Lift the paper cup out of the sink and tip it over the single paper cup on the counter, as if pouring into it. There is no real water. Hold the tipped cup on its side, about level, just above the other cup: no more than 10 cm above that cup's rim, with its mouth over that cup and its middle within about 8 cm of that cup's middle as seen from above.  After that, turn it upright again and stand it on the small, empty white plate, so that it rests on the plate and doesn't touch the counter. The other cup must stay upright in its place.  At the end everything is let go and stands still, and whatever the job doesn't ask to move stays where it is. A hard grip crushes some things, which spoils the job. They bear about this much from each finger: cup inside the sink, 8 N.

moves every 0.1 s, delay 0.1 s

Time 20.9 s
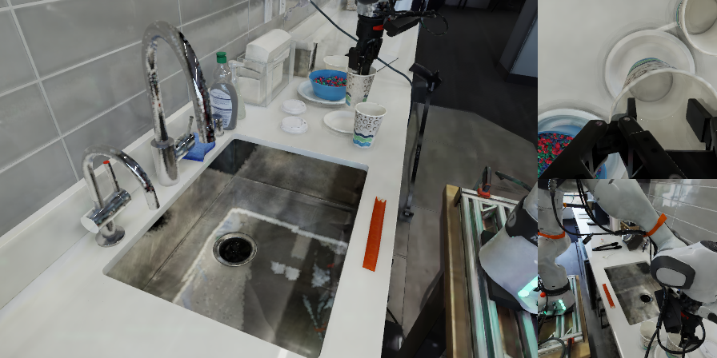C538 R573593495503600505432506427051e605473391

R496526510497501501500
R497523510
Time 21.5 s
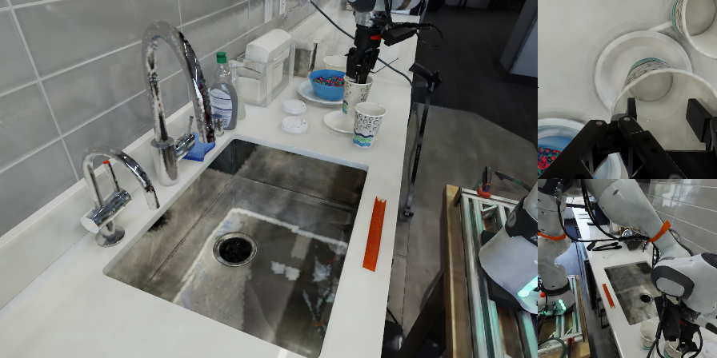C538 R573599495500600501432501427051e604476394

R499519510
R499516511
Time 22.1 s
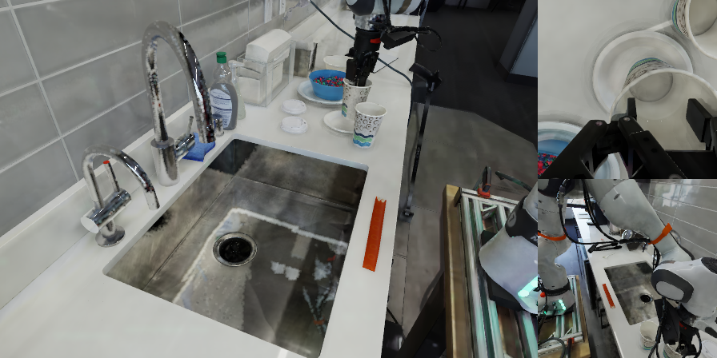C538 R573601495499600500432500427051e604477396

R499512509
R499509507
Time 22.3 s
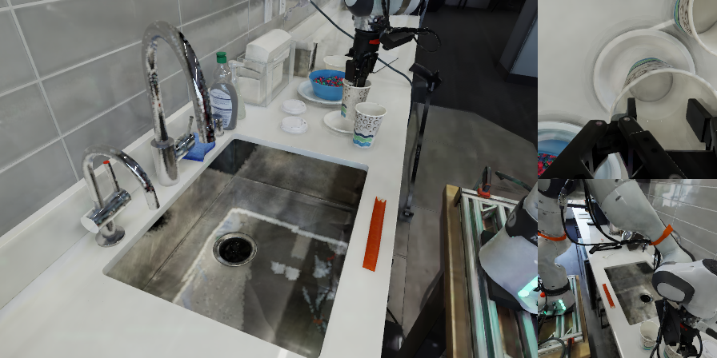C538 R572602496499600500432500427051e603478397

R499505504
hold
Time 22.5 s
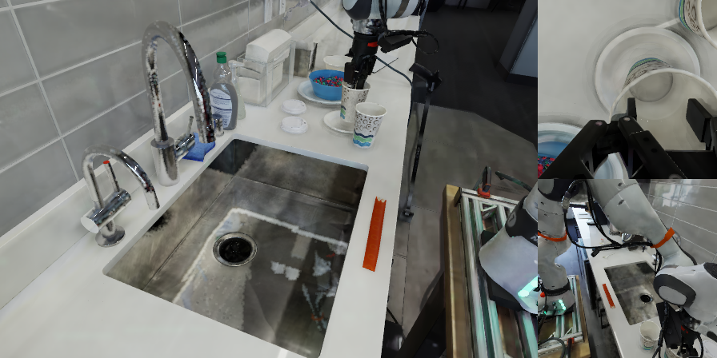C538 R572604497500600500432500427051e602479398

R500497500
R500496499
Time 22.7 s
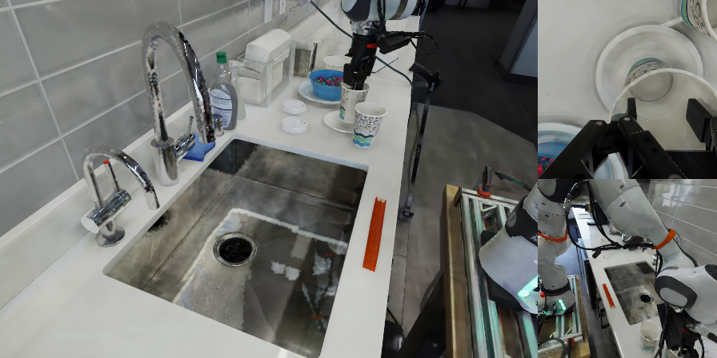C538 R572605498500600500432500427051e602480399

R501497498
R501498497
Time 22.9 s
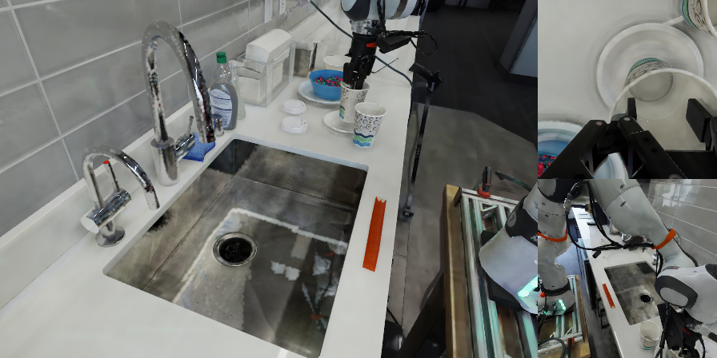C538 R572605498500600500432500427051e602480399

R501498496
R501498496
R501498496
R501498496
R501498496
R501502497
R501506497
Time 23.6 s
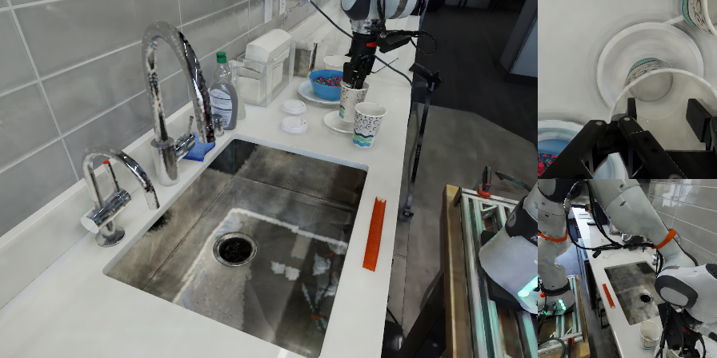C538 R572604498500600501432500427051e602480399

R500509498
R500510499
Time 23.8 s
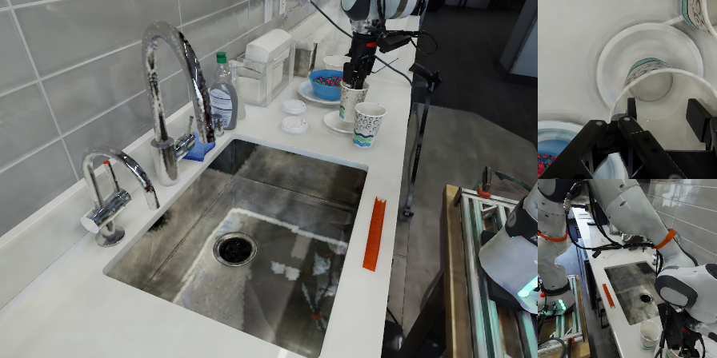C538 R572605498500600500431500427051e602480399

R499512501
R498514502
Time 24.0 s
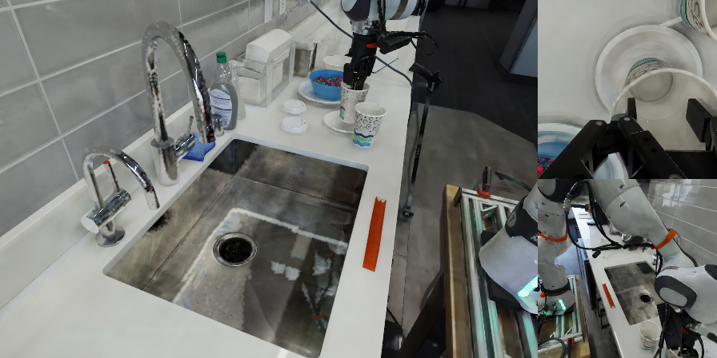C538 R572605498500600500431500427051e602480399

R498514503
R498514504
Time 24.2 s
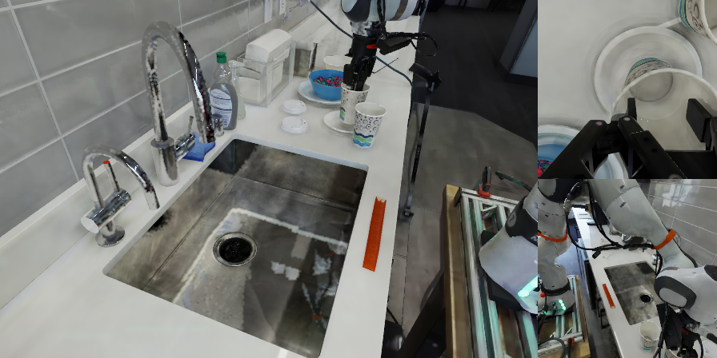C538 R572606497500600499431500427051e602480399

R497512504
R497510505
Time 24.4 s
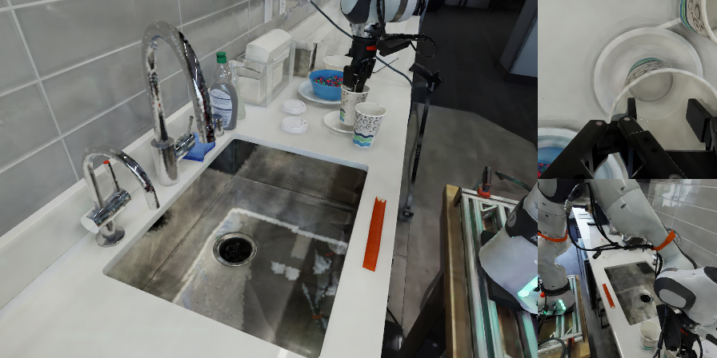C538 R572607497500600499431499428051e602480399

R497508505
R497508505
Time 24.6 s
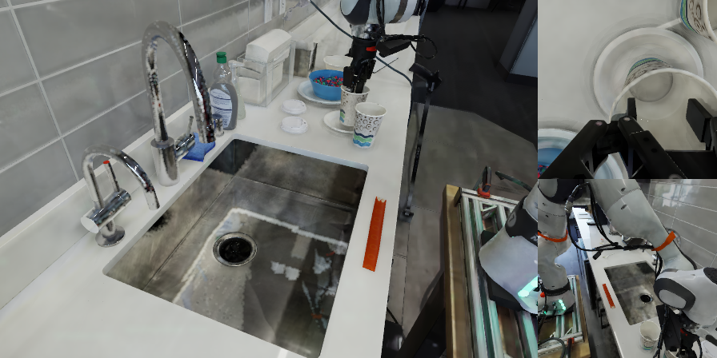C538 R572607497500600499431499428051e602481399

R497507505
R497507505
R497507504
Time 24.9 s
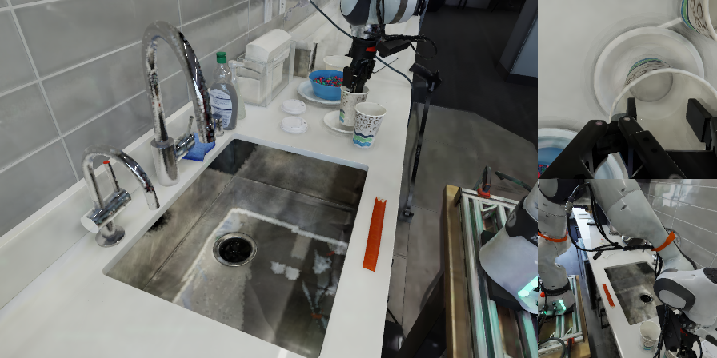C538 R572607497500600500431500428051e602481400

R497505503
R498503503
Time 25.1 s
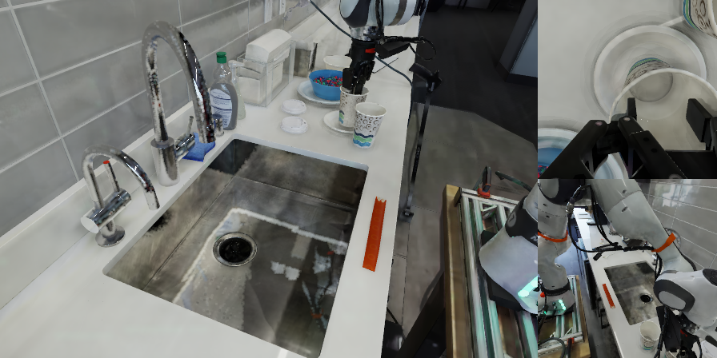C538 R572609498500600500431500427051e601481400

R499500502
R499498502
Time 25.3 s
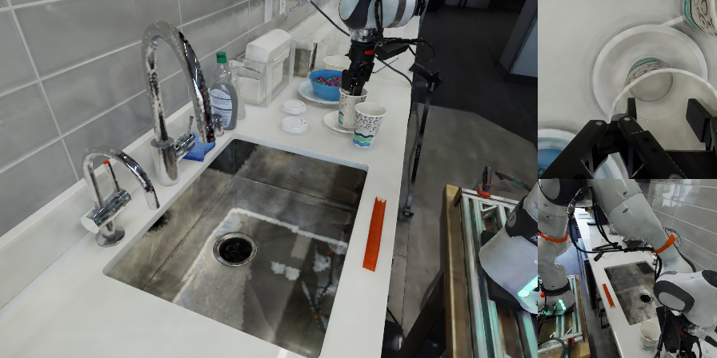C538 R572609498500600500431500427051e601482400

R499498502
R500499502
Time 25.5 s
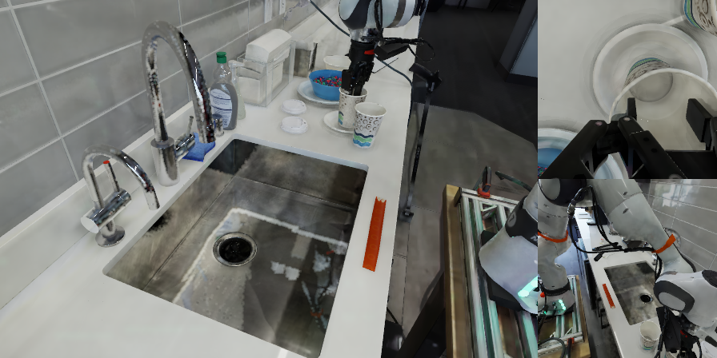C538 R572609498500600500431500427051e601482401

R500499500
hold
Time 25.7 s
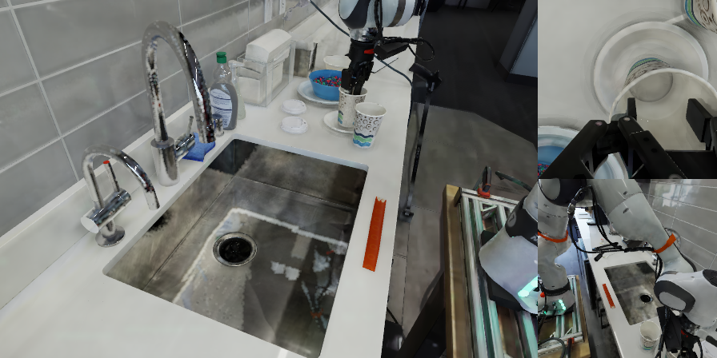C538 R571609498500600501431500427051e601482401

R501501499499500500495
R501501499499500500495
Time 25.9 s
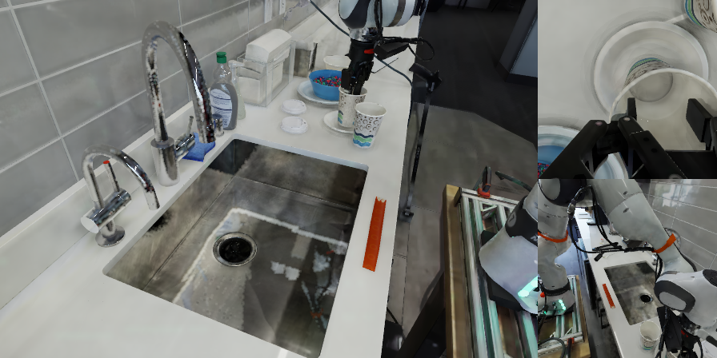C538 R571609498500600501431500427051e601482401

R501500499499500500495
hold
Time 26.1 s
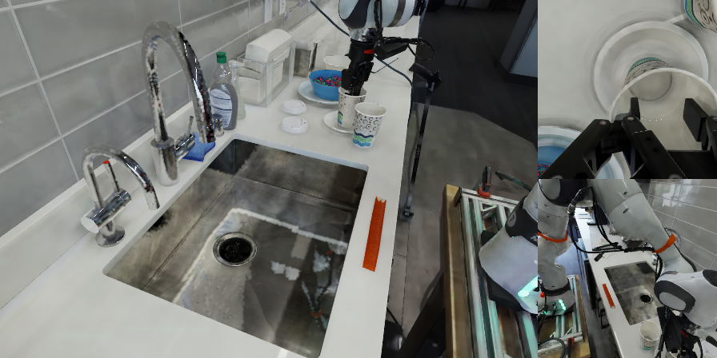C538 R571609498500600501431500428046e601482401

hold
R500500500
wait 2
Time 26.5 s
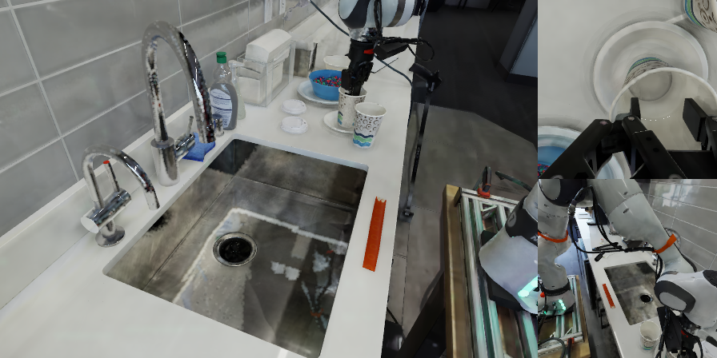C538 R571609498500600500431500428045e601482401

hold
hold
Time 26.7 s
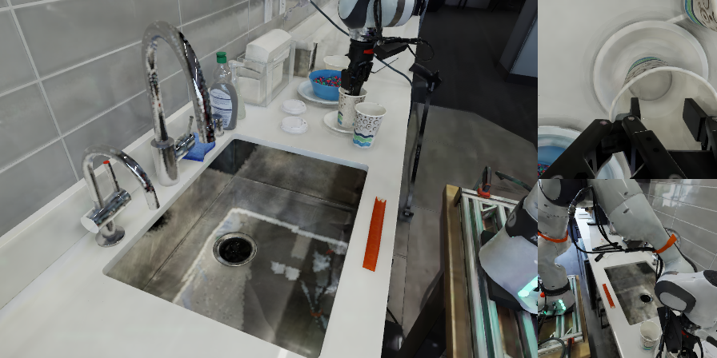C538 R571609499500600500431500428045e601482401

R501488499
R502477499
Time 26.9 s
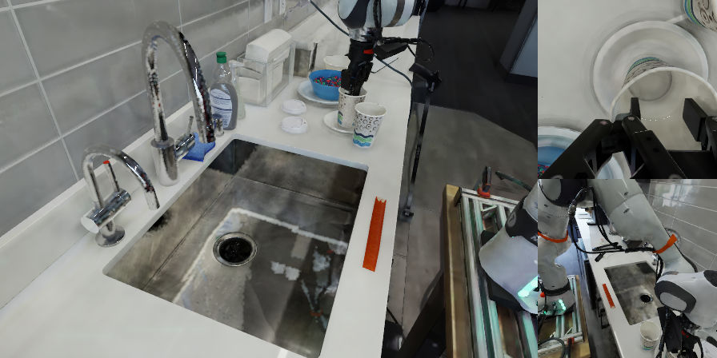C538 R571609498500600500431500428045e601482401

R502454499
R504435497
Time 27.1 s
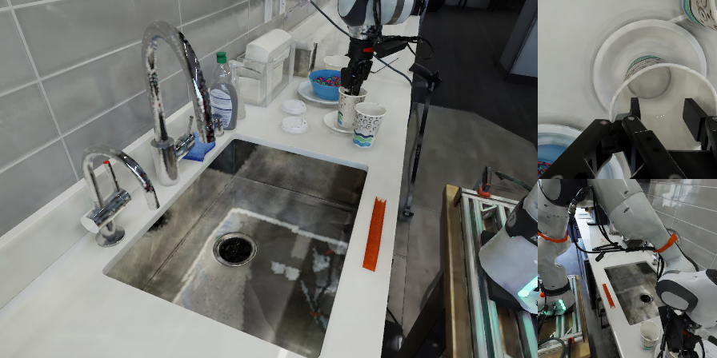C538 R571607499500600499431499427045e601481400

R505420496501499500540
R506414494501499499540
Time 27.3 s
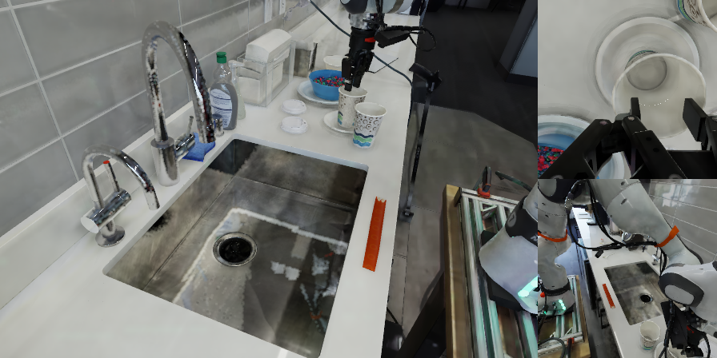C538 R570599500499600499431498428047e603479398

R506438493501499498540
R506464493501500498531
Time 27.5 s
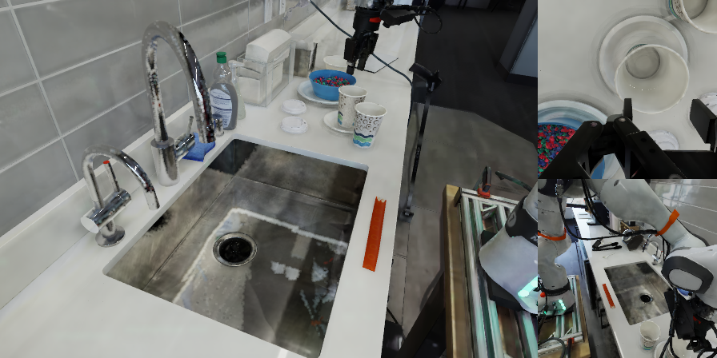C538 R570586500497600499431498427062e605476394

R506488494501500497522
R506501495500500497512
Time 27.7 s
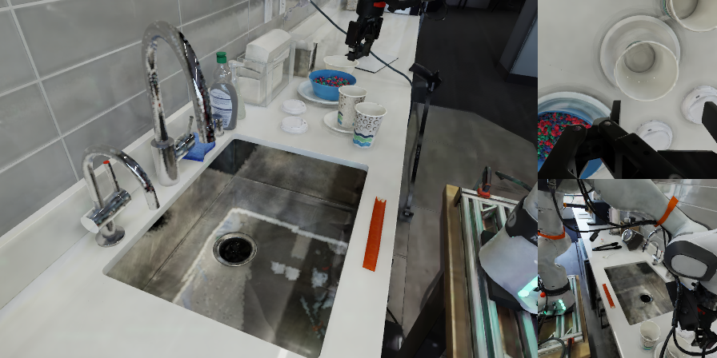C538 R570580499497600500432497427081e606474392

R506504495500500497500
R506503496501500497500
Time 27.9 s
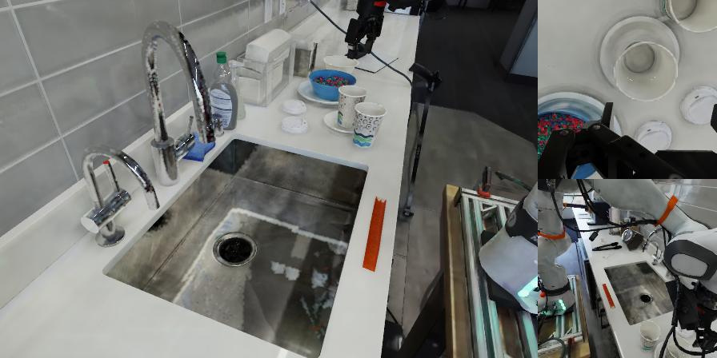C538 R570580499497600499432497427089e606474391

R505502497
R503501497
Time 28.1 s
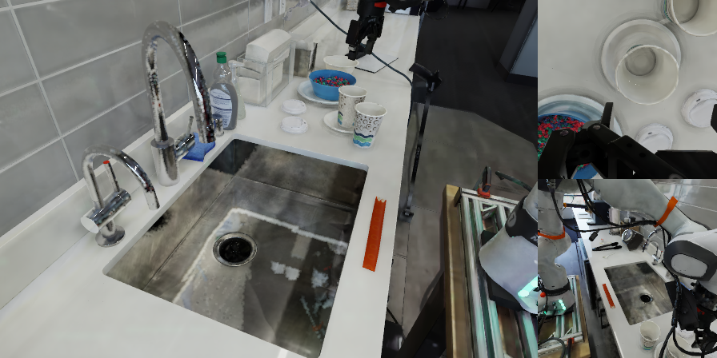C538 R571580499499600499432498427089e606474391

R501499498
R500498499
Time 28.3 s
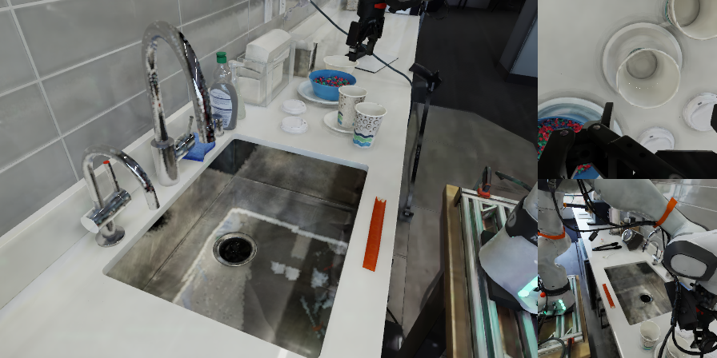C538 R572581498500600499432499427089e606474391

R500497500
R500497500
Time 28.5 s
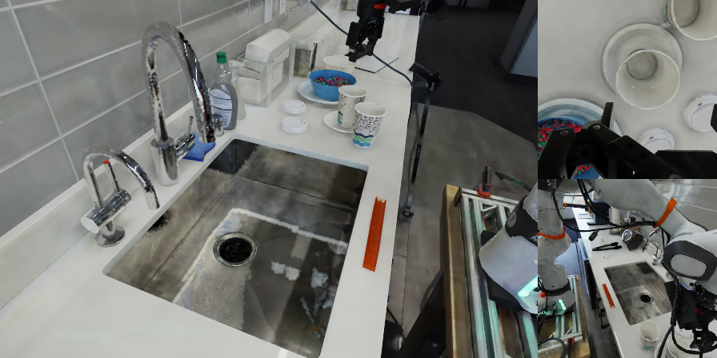C538 R572581498500600499432499427089e606474391

R500498500
hold
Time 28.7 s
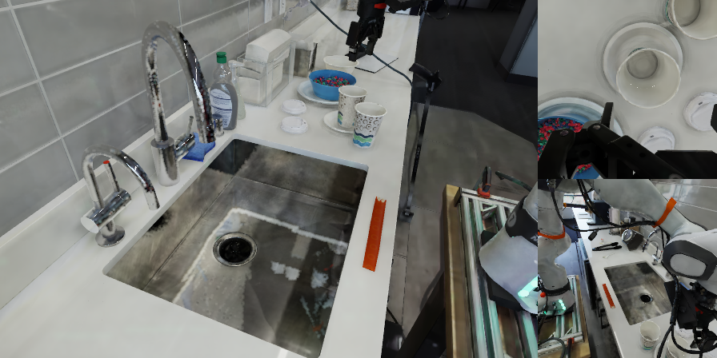C538 R572581498500600500432500427089e606473391

hold
hold
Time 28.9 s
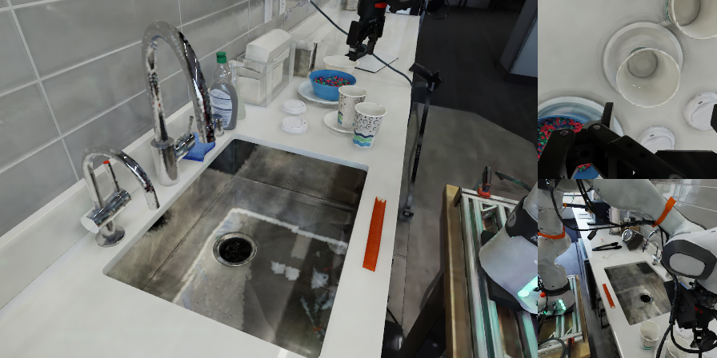C538 R572580498500600500432500427089e606473390

hold
hold
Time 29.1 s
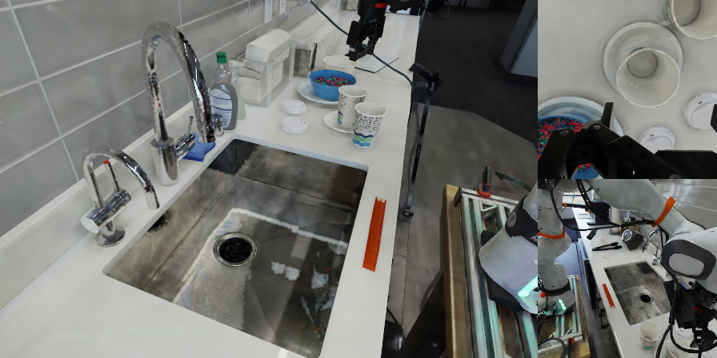C538 R572580498499600500432500427089e606473390

hold
hold
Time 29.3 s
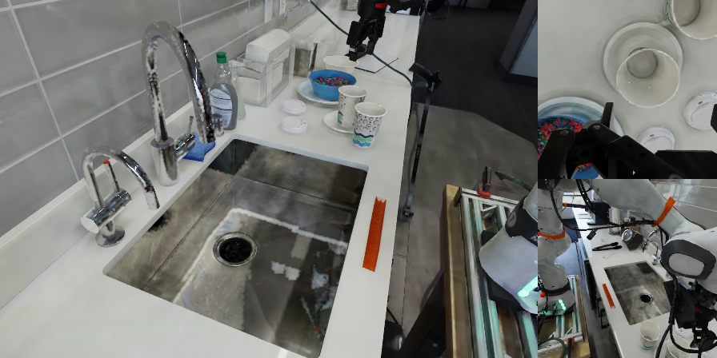C538 R572580498499600500432500427089e606473390

hold
hold
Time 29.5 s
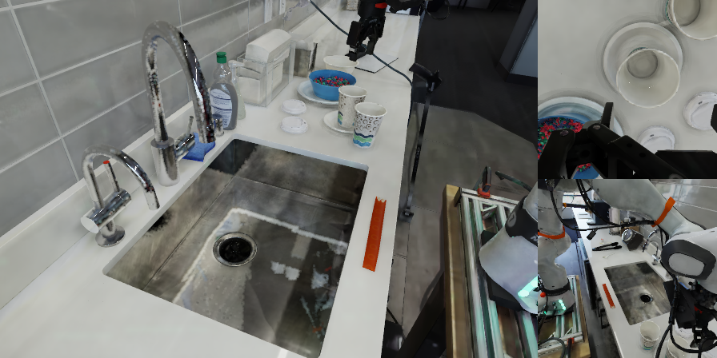C538 R572580498499600500432500427089e606473390

hold
hold
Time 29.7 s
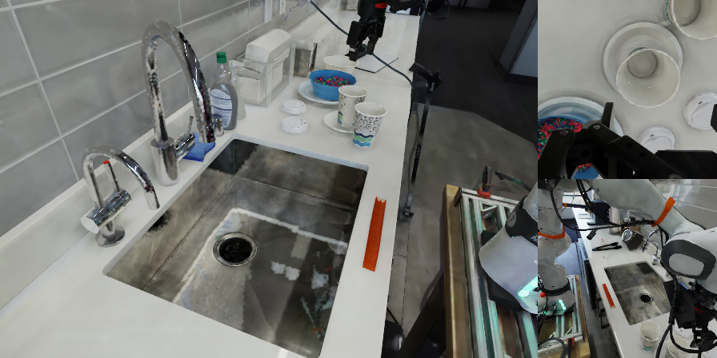C538 R572580498499600500432500427089e606473390

hold
hold
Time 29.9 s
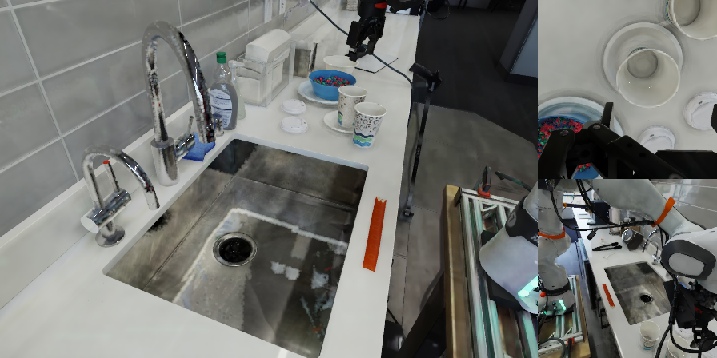C538 R572580498499600500432500427089e606473390

hold
hold
